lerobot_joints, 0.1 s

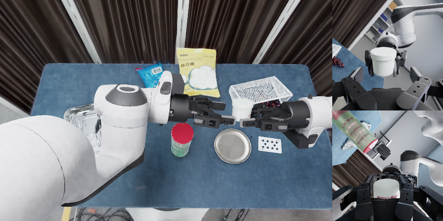R joints -26 13 0 -131 63 75 31, 421 -191 288, -8 100 -5, -70 -2 71, 43. L joints -15 4 -6 -137 -100 109 52, 428 -144 309, -3 -99 -14, -71 -8 70, 84. Camera 200 -1 863, 39 3 -92, 3 -100 -2
{"right_j1.pos": -26.0, "right_j2.pos": 13.0, "right_j3.pos": 0.0, "right_j4.pos": -131.5, "right_j5.pos": 62.5, "right_j6.pos": 75.0, "right_j7.pos": 31.4, "right_grip.pos": 50, "left_j1.pos": -15.5, "left_j2.pos": 3.7, "left_j3.pos": -5.9, "left_j4.pos": -137.3, "left_j5.pos": -100.1, "left_j6.pos": 108.9, "left_j7.pos": 51.6, "left_grip.pos": 99}

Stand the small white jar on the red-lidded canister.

{"right_j1.pos": -26.0, "right_j2.pos": 13.0, "right_j3.pos": 0.0, "right_j4.pos": -131.5, "right_j5.pos": 62.5, "right_j6.pos": 75.0, "right_j7.pos": 31.4, "right_grip.pos": 3, "left_j1.pos": -16.0, "left_j2.pos": 7.6, "left_j3.pos": -6.2, "left_j4.pos": -137.2, "left_j5.pos": -108.2, "left_j6.pos": 105.6, "left_j7.pos": 57.5, "left_grip.pos": 100}
